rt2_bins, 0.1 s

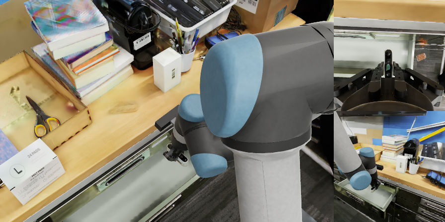R 522 -46 265, 16 2 -99, 10 -100 0, 22. Camera 129 301 1176, 48 -37 -80, -61 -79 0

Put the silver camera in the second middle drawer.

0 128 128 119 128 128 126 255
